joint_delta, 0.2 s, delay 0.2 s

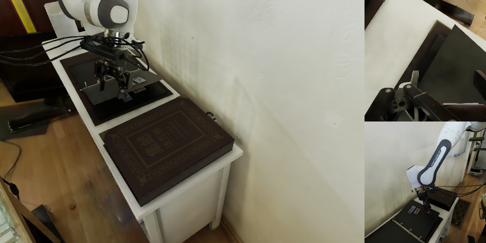R joints -8 46 16 -110 -14 129 -3, 477 74 70, -42 -2 -91, -32 94 13, 76. Camera 182 -589 570, 50 52 -69, 70 -72 -3

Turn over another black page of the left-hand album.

R500458519470506497496499
